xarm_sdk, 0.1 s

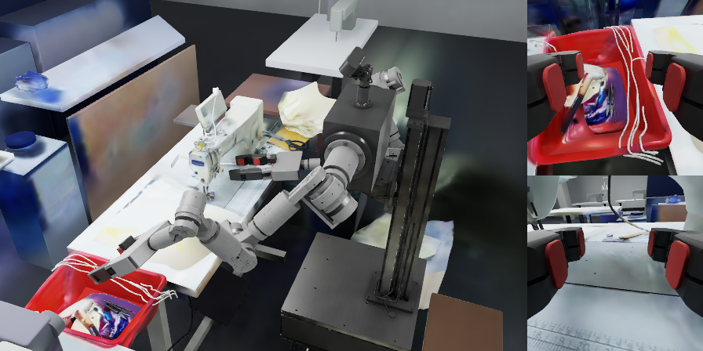R 519 -83 192, 96 22 -15, 21 -98 -7, 106. L 611 661 264, 74 -13 -66, -18 -98 0, 106. Camera -253 1516 1363, 31 -77 -56, -93 -37 0
right.set_servo_cartesian([519.2, -82.6, 191.7, -154.5, -80.2, -13.3])
right.set_gripper_position(850)
left.set_servo_cartesian([611.5, 660.5, 263.9, -179.7, -48.9, -10.3])
left.set_gripper_position(850)

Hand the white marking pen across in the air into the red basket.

right.set_servo_cartesian([519.7, -90.8, 190.4, -155.8, -80.3, -12.9])
right.set_gripper_position(849)
